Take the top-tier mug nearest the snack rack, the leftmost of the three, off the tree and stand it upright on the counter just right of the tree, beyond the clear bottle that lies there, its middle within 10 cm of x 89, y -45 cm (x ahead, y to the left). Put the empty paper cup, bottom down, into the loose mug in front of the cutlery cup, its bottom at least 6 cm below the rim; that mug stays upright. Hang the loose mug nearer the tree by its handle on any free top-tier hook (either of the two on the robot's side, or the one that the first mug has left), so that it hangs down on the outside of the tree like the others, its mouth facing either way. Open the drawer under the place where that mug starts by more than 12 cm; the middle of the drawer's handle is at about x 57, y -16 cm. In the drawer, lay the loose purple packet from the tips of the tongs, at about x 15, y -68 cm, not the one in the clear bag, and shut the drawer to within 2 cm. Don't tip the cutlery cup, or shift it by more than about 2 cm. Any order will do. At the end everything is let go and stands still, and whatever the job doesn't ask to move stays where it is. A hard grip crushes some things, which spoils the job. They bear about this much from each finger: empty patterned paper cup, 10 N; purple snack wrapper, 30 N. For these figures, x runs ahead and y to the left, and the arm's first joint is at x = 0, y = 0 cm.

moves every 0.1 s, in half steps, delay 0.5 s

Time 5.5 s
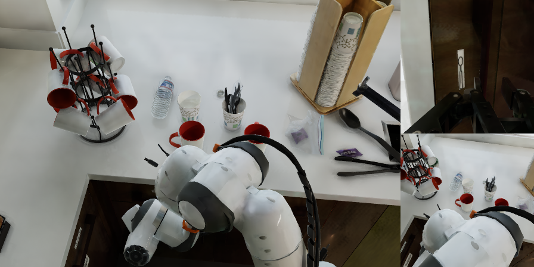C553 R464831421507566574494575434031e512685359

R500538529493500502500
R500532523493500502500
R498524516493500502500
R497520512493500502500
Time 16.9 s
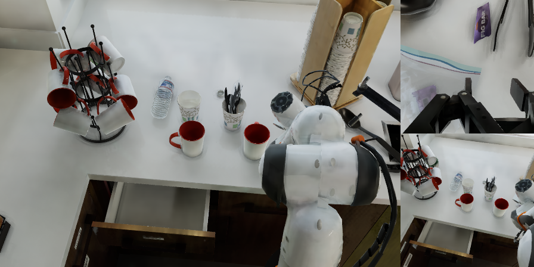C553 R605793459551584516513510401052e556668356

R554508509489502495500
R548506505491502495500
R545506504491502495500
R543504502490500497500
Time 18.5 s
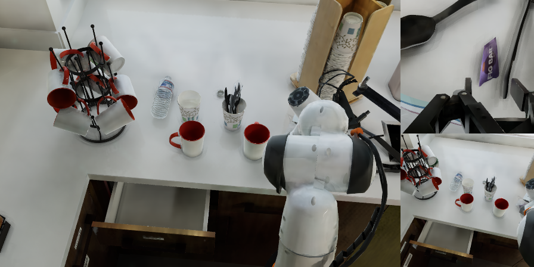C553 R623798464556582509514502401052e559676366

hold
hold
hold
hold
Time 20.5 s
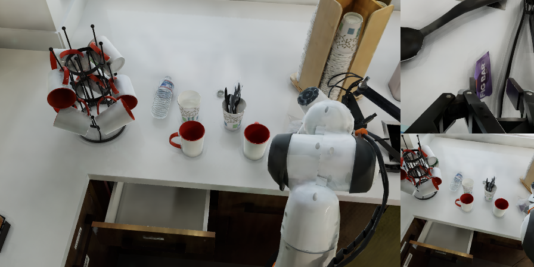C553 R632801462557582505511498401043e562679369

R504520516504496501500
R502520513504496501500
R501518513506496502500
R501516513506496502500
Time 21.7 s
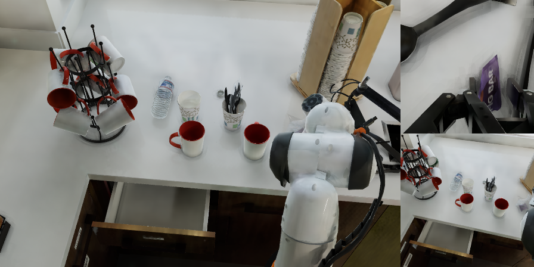C553 R635809464556582505513497401043e564685374

R503512511506498500500
R503512511506498500500
R504512509506498500500
R502512509506498500500
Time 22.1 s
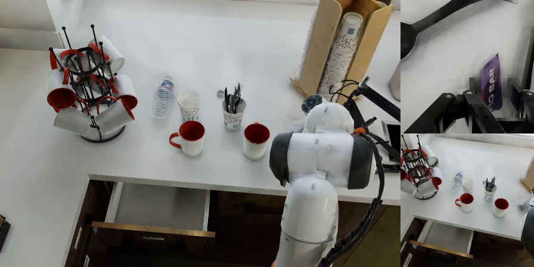C553 R635810464556582505513497401043e564685374

R502512509506498500500
R502512509506498500500
R502512509506498500500
R502512507
R501510502
R500510500
R499510498
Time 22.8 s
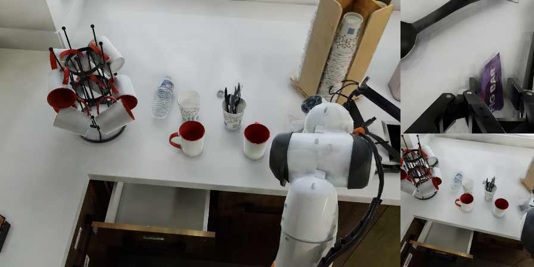C553 R635811464556582506514498401043e564686375

R499510498
R499506498501500498494
R499500498501500498494
R499500496501500498488
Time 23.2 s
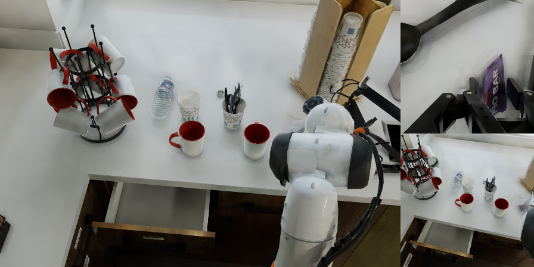C553 R636811465556583508514500401043e564686375

R497502495501500498493
R497502495500500500488
R495502495500500500494
R495504495500498500488
R495504495500498500491
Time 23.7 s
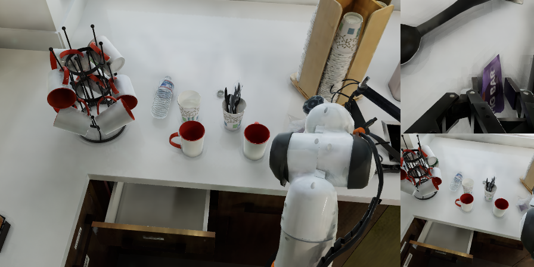C553 R636810465556582508514500401036e564686375

R495502495500498500482
R495502495500498500482
R493490494500498500482
R493478494
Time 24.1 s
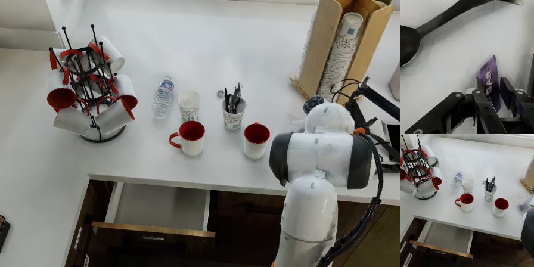C553 R636810465556582508514500401026e564686375

R488452492
R480424490
R474396490
R468376482
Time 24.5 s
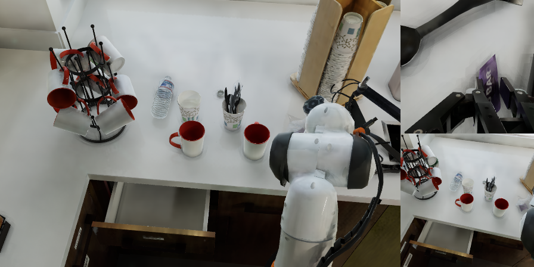C553 R636810465556582508514500401026e564685374

R472396473
R476428466492500500490
R481458465491500502490
R485476467491500502490
R488480470491500502490
R489478474491500502490
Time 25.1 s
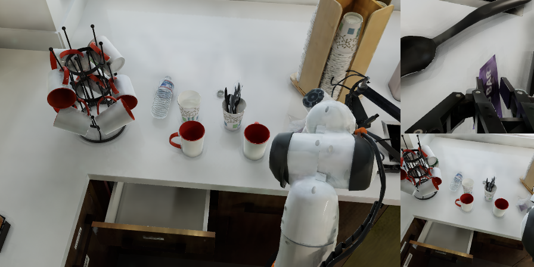C553 R634798468557581511514503401026e563682371

R489476480493500502490
R489480487
R492488491
R497498495
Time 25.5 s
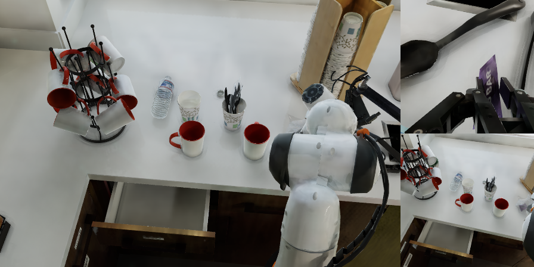C553 R633796467557581510514502401026e562678368

R501504498
R501508502
R503506505
R503504505
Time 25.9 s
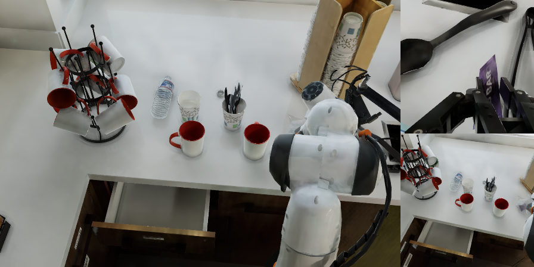C553 R632793464557582508514500401026e562676366

R504504507
R504504507
R504504507
R504504507
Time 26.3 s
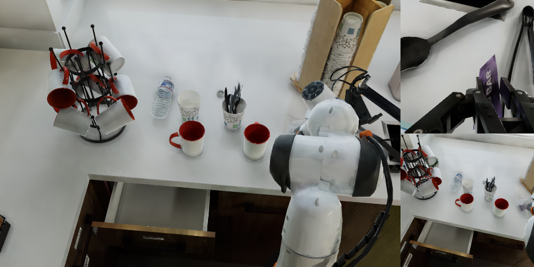C553 R631793463556582507514499401026e562676365

R504502507
R504502507
R504500507
R502500507
R503500505
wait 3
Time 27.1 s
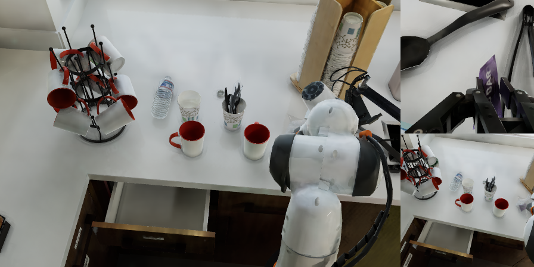C553 R632793463556582507514499401026e562676365

hold
R473490492500494500490
R446482487500488500490
R419474479499482502490
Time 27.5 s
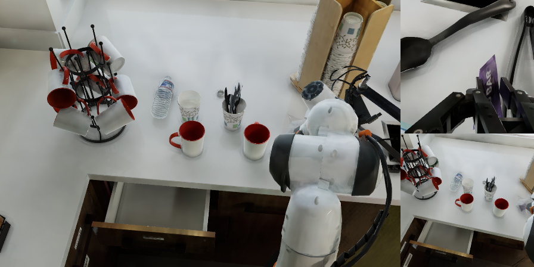C553 R632793464556582507514499401026e561676365

R422472474499482502490
R416466466499480502490
R414462459499478502490
R407460455498474501490
R422466459499478502490
R419466456499478502490
R417466456498476501490
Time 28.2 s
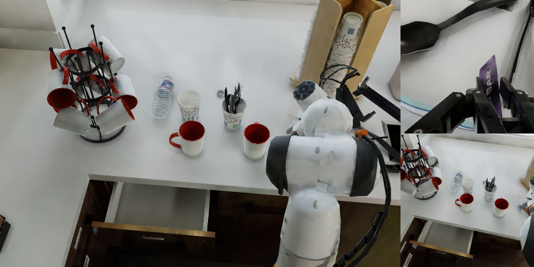C553 R622791465555583511520499402026e559673362

R407464455498474501490
R422468459498478499490
R421468457498478499490
R419468454498478499490
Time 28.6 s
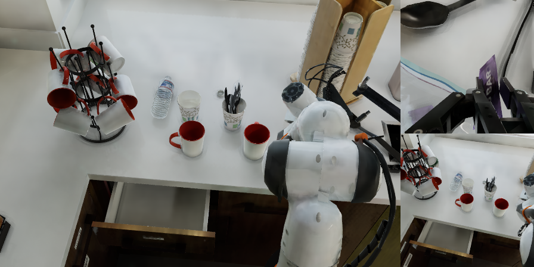C553 R611788462553584515529499404026e557668356

R412466452498476499490
R430470455498480499490
R428470453496480499490
R424470451497478497490
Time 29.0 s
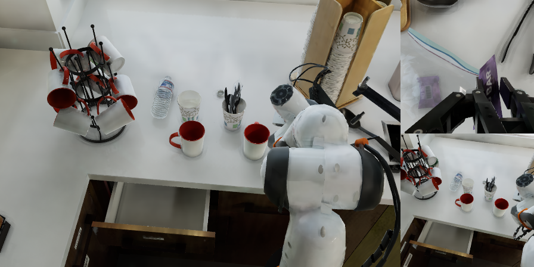C553 R599784460550584519538499407026e556665350

R415470449497476497490
R433474452497480497490
R431474449497480497490
R429474449497480497490
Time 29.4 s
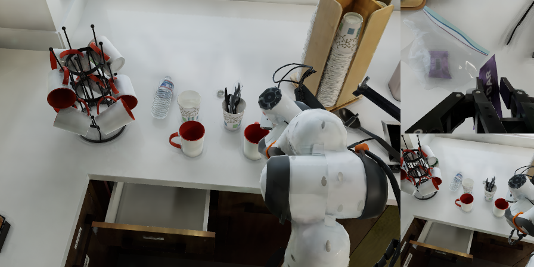C553 R587781457547585523546499411026e554662343

R420474446497478497490
R435478450497482495490
R433480450497480495490
R429480449497480497490
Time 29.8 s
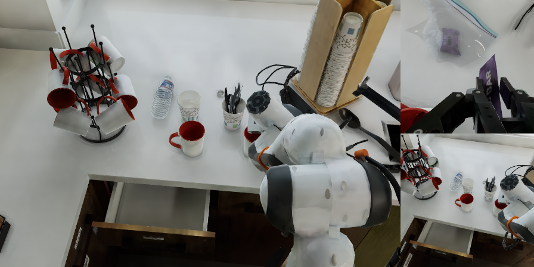C553 R575779454543586527554499416026e554660338

R420480446497478497490
R437482451497482497490
R436484448497482497490
R432488447497480497490
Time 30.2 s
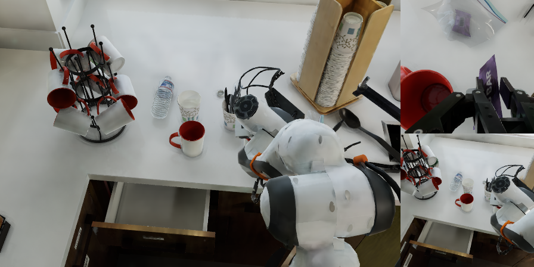C553 R564777451540586530561499421026e553658333

R420488444494478498490
R438490449496484499490
R434492448496484499490
R432494447496482499490
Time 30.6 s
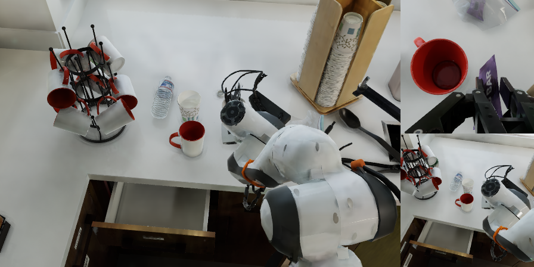C553 R552775448537587534568499427026e553657329

R420498444494480498490
R439496451496484499490
R437500451496482499490
R435502452496482499490
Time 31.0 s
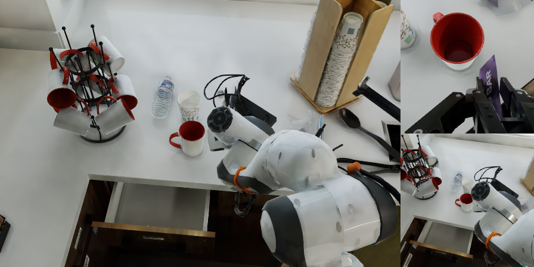C553 R541775444534587536575499434026e552656326

R423506449496478499490
R438504455496484499490
R435508457498482501490
R433512458498482501490
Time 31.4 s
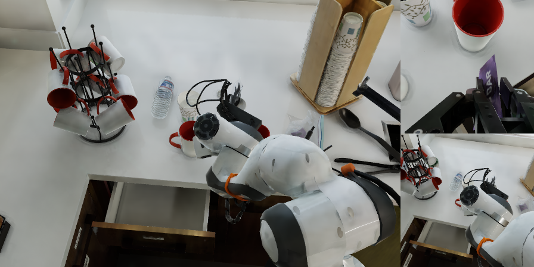C553 R529775440530588538580498440026e551656324

R421516455498478501490
R436516461498482501490
R431522464497482503490
R426528467497480503490
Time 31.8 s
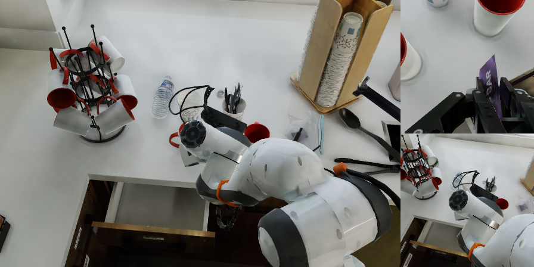C553 R518776436527588539585498448026e550656323

R416534466497478503490
R432530470497482503490
R429530473497482503490
R424532476497482503490
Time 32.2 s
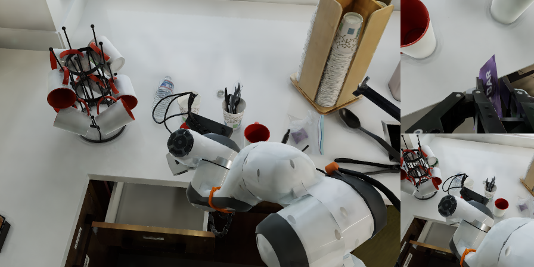C553 R508778432523588541589497455026e548656324

R413534475499478504490
R428528482499482502490
R428534484499482502490
R425538485499482502490
